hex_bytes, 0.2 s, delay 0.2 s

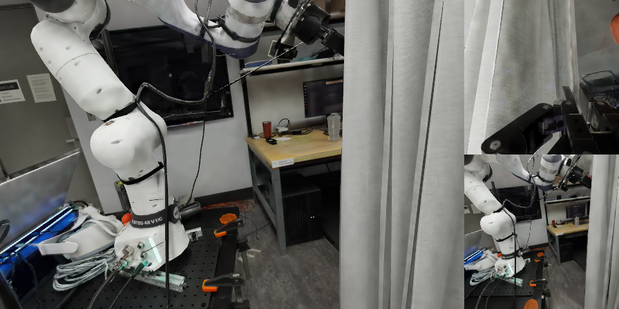R 294 -17 553, 63 68 -38, 51 0 86, 13. Camera 478, -4 29 96, 99 14 0

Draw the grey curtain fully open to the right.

7686DB8A7800800800FFF
